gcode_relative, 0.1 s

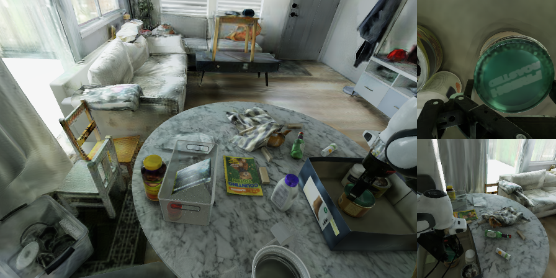R 385 -193 67, 0 0 -100, -3 100 0, 88. Camera 366 465 595, 61 -49 -63, -60 -80 5

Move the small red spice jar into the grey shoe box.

G91 G1 X-0.2 Y0.0 Z9.3
